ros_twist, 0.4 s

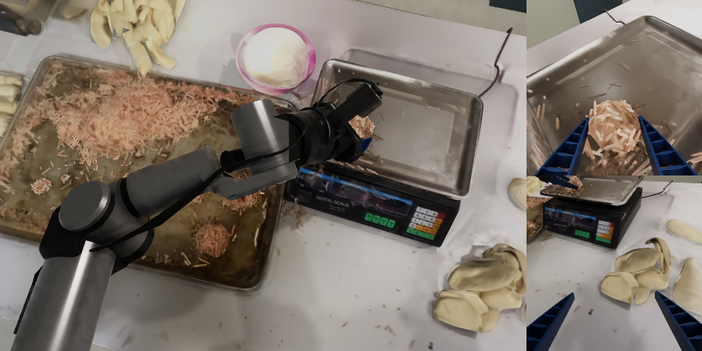R 239 -408 142, 74 33 -58, 37 -93 -5, 101. L 586 -102 125, 60 -54 -60, -67 -74 -1, 60. Camera 204 -11 820, 32 8 -94, 25 -97 0

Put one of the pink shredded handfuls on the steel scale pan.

right_twist: {linear: {x: 0.000, y: 0.000, z: 0.000}, angular: {x: 0.00, y: 0.00, z: 0.00}}
right_gripper: {position: 0.101}
left_twist: {linear: {x: 0.001, y: 0.000, z: -0.015}, angular: {x: 0.00, y: 0.00, z: 0.00}}
left_gripper: {position: 0.058}
